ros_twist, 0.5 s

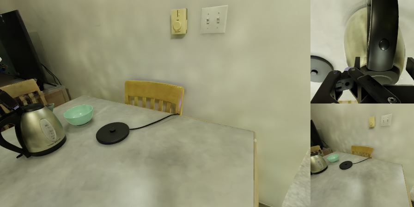R 460 269 208, 31 1 -95, 1 100 2, 75. Camera 279 -473 460, 76 46 -45, 48 -87 -8

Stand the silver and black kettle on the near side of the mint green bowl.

twist: {linear: {x: -0.001, y: -0.001, z: -0.001}, angular: {x: 0.00, y: 0.00, z: 0.00}}
gripper: {position: 0.075}
